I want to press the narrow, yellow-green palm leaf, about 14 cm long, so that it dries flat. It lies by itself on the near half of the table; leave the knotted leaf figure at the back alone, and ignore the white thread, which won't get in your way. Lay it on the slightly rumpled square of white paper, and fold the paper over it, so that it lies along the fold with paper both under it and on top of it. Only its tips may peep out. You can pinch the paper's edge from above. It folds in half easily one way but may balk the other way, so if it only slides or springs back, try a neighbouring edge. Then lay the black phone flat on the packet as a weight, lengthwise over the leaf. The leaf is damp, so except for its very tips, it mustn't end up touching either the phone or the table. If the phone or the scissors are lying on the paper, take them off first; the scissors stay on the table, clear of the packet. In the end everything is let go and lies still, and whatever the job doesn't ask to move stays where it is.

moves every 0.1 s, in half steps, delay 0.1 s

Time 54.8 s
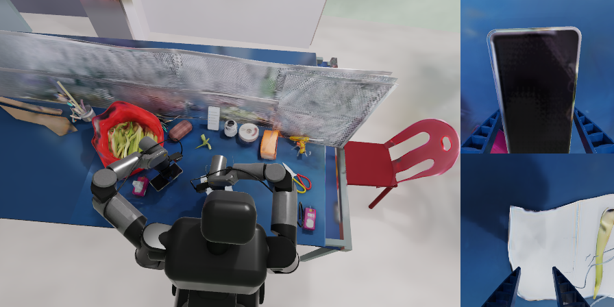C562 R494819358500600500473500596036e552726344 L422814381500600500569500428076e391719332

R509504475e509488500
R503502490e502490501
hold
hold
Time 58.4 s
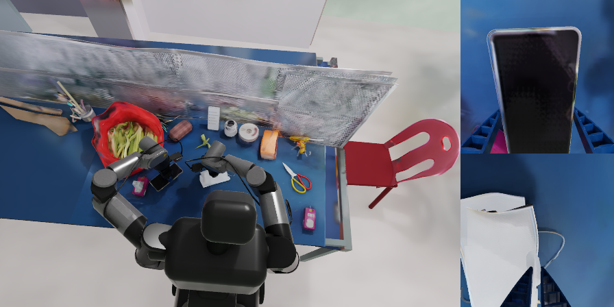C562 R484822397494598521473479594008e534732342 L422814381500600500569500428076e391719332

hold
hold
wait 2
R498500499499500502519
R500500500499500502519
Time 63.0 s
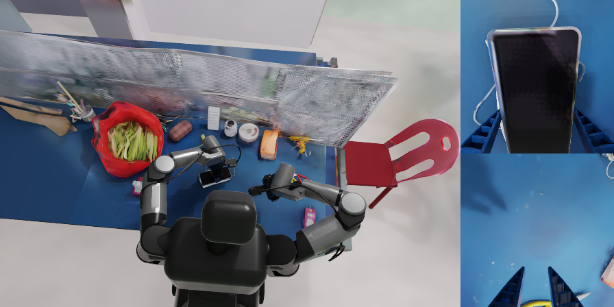C562 R553800359494598520472479594027e608710309 L486823387500600500529500404076e439730353

L499504497
L499504497
L499504497
L499504497
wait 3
L500500500500502500522
L500500500500502500522
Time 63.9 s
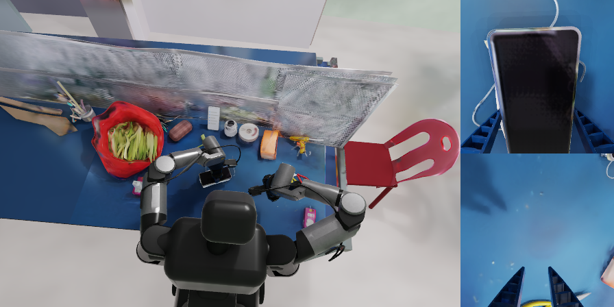C562 R553800359494598520472479594027e608710309 L486823387500600500528500404078e439730353

L500500500500500500519
hold
L500478500
L500456500
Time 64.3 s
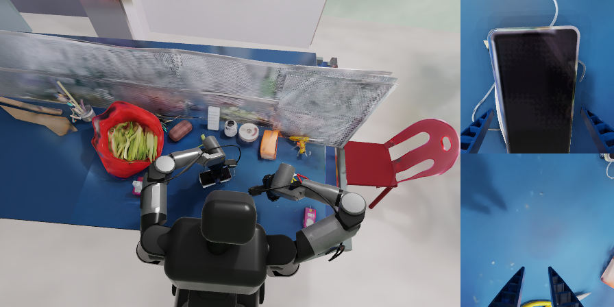C562 R553800359494598520472479594027e608710309 L486823386499600499528499404097e437728353

L487418507
L473394508e463426497
L439402513e439426491
L411422514
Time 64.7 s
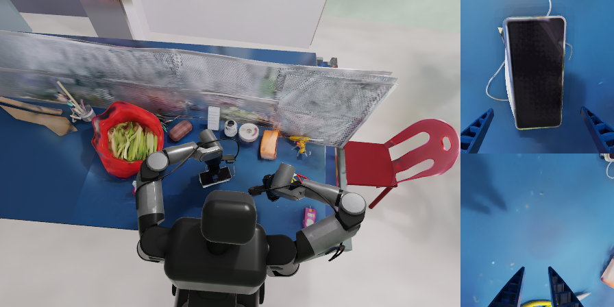C562 R553800359494598520472479594027e608710309 L480805387500600499528499404097e431720352

L423452509
L454468505
L483484502
L494492503e497484496
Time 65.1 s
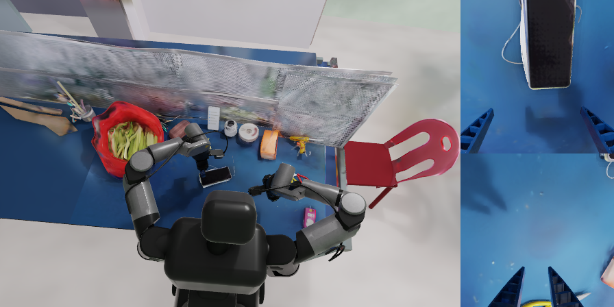C562 R553800359494598520472479594027e608710309 L468799388500600499528499404097e422713350

L501494503e503486499
L498494504
L499496502
L499496502
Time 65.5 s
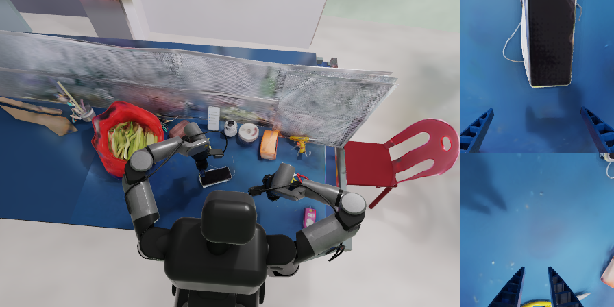C562 R553800359494598520472479594027e608710309 L468798388500600499528500404097e422712350

hold
hold
hold
hold
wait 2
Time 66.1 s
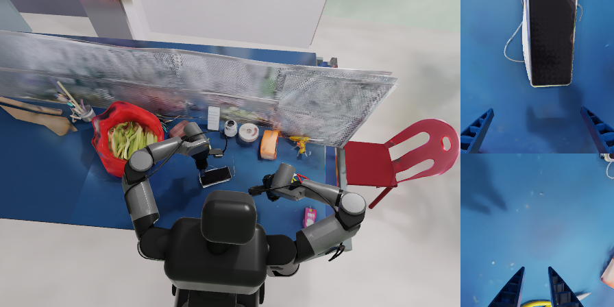C562 R553800359494598520472479594027e608710309 L468798388500600500528500404097e422712349

hold
hold
hold
hold
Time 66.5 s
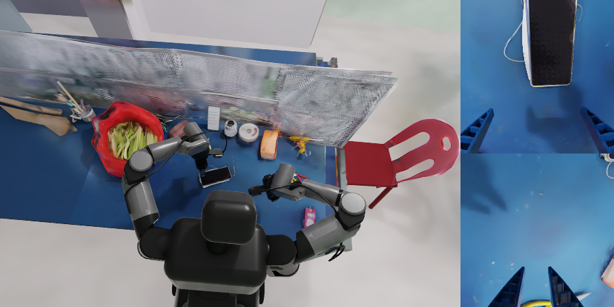C562 R553800359494598520472479594027e608710309 L468798388500600500528500404097e422712349

hold
hold
hold
hold
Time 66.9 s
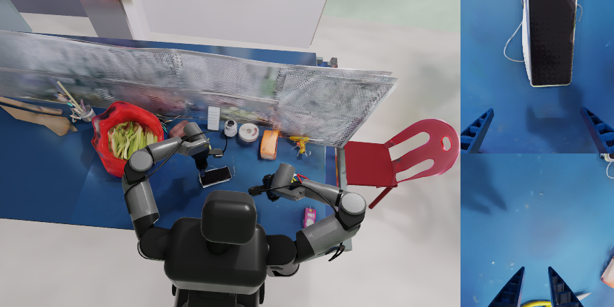C562 R553800359494598520472479594027e608710309 L468798388500600500528500404097e422712349

done
